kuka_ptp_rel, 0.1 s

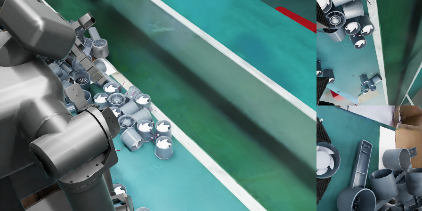R joints -5 -13 62 -123 23 57 48, 189 198 35, -4 71 -71, 100 5 0, 54. L joints -39 100 -63 -131 110 29 -24, 292 158 207, 14 -86 -50, -42 -51 75, 79. Camera -176 -736 1137, 42 54 -72, 79 -61 0

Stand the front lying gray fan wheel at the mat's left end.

R: PTP_REL {A1 0.02, A2 0.01, A3 0.00, A4 0.02, A5 -0.04, A6 -0.02, A7 -0.05}
R: GRIP(44.1)
L: GRIP(79.9)
